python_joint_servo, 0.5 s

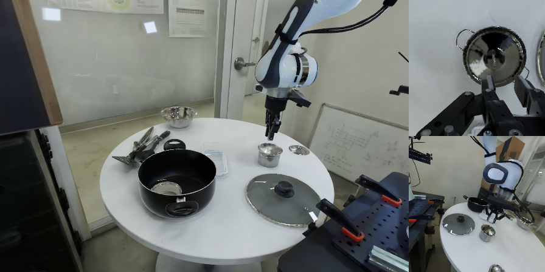R joints 2 30 -11 -126 16 156 -77, 539 -101 126, 0 1 -100, -81 58 0, 30. Camera 42 555 515, 73 -51 -45, -56 -83 3
arm.servo_j([0.032, 0.530, -0.195, -2.199, 0.271, 2.719, -1.336])
arm.gripper.move(0.030)

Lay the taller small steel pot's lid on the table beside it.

arm.servo_j([0.019, 0.545, -0.203, -2.185, 0.245, 2.712, -1.364])
